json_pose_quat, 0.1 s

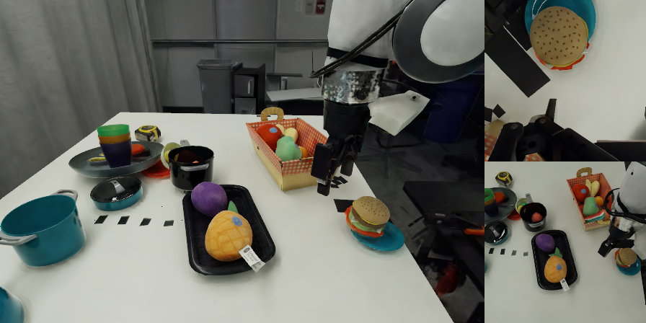R 421 -114 107, -3 1 -100, 63 77 -1, 88. Camera 566 340 399, 7 -87 -48, -100 -8 0
{"arm": {"position": [0.421, -0.114, 0.107], "rotation": [0.015, -0.337, -0.942, 0.001], "gripper": 0.088}}

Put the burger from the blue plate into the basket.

{"arm": {"position": [0.389, -0.112, 0.114], "rotation": [0.002, -0.355, -0.935, -0.001]}}
